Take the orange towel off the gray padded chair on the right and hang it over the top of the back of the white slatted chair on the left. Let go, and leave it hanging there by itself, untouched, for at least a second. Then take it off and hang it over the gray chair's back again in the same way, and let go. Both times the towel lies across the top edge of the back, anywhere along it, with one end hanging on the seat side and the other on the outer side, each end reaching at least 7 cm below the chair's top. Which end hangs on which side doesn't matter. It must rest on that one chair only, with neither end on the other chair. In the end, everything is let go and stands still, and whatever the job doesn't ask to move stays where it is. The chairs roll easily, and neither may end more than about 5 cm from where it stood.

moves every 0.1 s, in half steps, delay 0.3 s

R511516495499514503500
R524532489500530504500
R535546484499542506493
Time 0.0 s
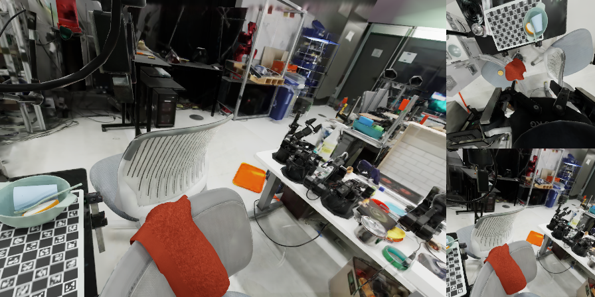C529 R466528332510599505468498595089e361436266

R546556482499548506493
R547558484499550506491
R547558484499550506500
R548556486499550506493
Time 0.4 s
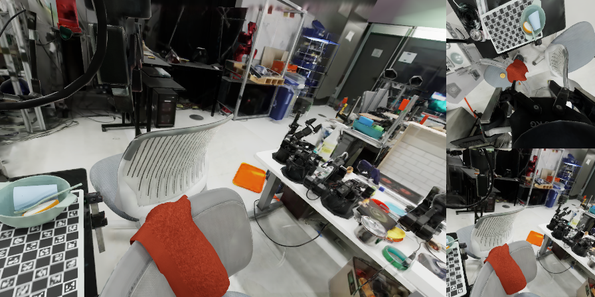C529 R469533330508600504484497599081e364435268

R549552487499552506500
R550552489499552506491
R552552488498552508495
R553556490498550508500
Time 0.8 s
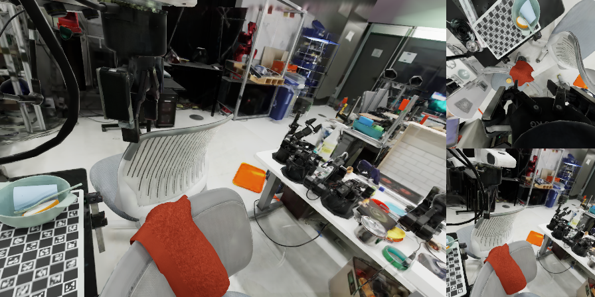C529 R474542327506600502509497600074e372434273

R549556492497546507500
R543546496499536506500
R535540499498530504500
R529532498498524501500
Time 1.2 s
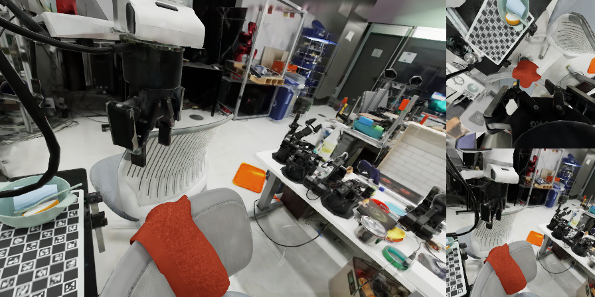C529 R480550325503600501534498594069e381434277

R525528498498520501500
R522524498498516501500
R521520499498514501500
R521516499498512501500
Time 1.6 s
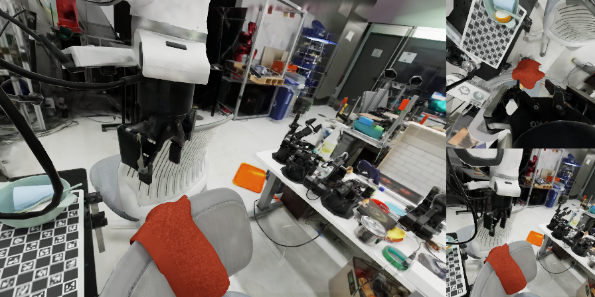C529 R483557324501600501545499589069e388434279

R521516499498512501500
R521514499497512499500
R518514498497510499500
R516508499497508499500
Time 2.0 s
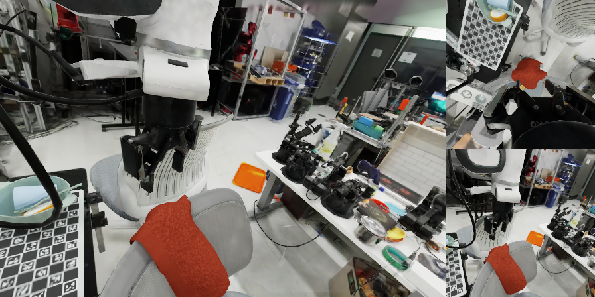C529 R484560324500600501550499586069e391435280

R513504499
R513500499
R513498499
R512496500
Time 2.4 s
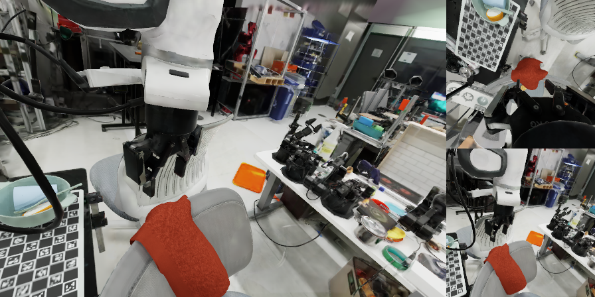C529 R485562324499600501553499585069e393435281

R512496500
R509498499
R504500500
hold
